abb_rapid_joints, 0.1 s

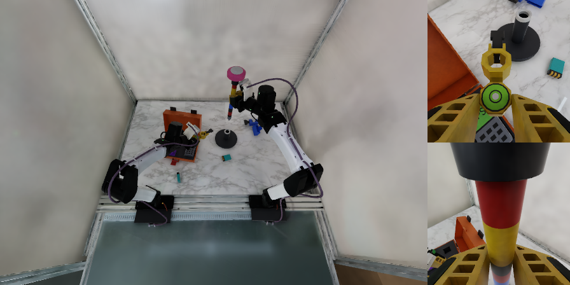R joints 20 84 85 -16 -24 -6, 412 -95 397, 71 66 -23, 68 -74 -1, 21. L joints -24 80 46 -7 19 16, 328 91 145, 51 -60 -62, -76 -65 2, 31. Camera -172 13 969, 50 -2 -87, -1 -100 2
T_ROB_R: MoveAbsJ [20.1,83.7,85.5,-16.0,-23.6,-6.1], vmax, fine, tool0;
T_ROB_R: g_MoveTo 21.5;
T_ROB_L: MoveAbsJ [-23.6,80.1,46.1,-7.1,18.8,15.7], vmax, fine, tool0;
T_ROB_L: g_MoveTo 31.4;

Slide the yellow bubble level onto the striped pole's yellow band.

T_ROB_R: g_MoveTo 0.0;
T_ROB_L: MoveAbsJ [-23.6,99.8,69.5,-13.5,39.9,31.1], vmax, fine, tool0;
T_ROB_L: g_MoveTo 0.0;
